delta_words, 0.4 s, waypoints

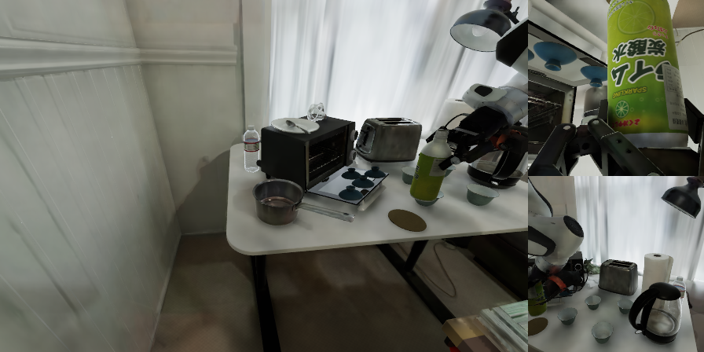R 455 241 528, -70 71 -8, 8 -3 -100, 64. Camera 433, 1 48 88, 100 -1 0

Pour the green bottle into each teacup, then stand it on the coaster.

R left 20 down 62 near 21 tipaway 1 ccw 5 tipleft 6 close 39
